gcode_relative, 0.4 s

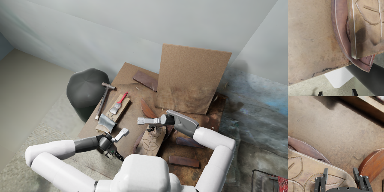R 431 0 105, 16 42 -89, 98 2 18, 56. L 193 172 75, -22 -25 -94, -46 -83 32, 67. Camera 18 25 1260, 49 1 -87, 7 -100 2

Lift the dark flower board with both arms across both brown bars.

T1 G91 G1 X6.1 Y-60.8 Z-4.0 A-8.4 B3.3 C6.4 S69.3
T2 G91 G1 X-16.0 Y-54.6 Z-6.2 A-3.5 B2.8 C9.3 S67.9
